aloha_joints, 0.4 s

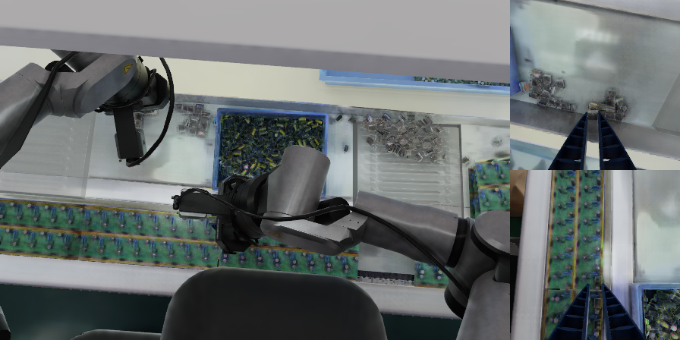R joints -49 -33 70 -101 125 -59 73, 256 59 36, -4 44 -90, 100 4 -2, 15. L joints -63 46 -68 -68 -99 -65 46, 442 199 45, 0 -12 -99, -18 98 -11, 12. Camera 129 -16 1127, 20 2 -98, 8 -100 0
[-1.102, 0.798, -1.193, -1.182, -1.726, -1.143, 0.794, 0.12, -0.853, -0.572, 1.218, -1.765, 2.182, -1.032, 1.279, 0.15]

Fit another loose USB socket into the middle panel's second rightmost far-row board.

[-0.975, 0.966, -0.992, -1.238, -1.411, -1.123, 1.113, 0.06, -0.769, -0.809, 1.097, -1.834, 1.759, -0.856, 0.876, 0.22]
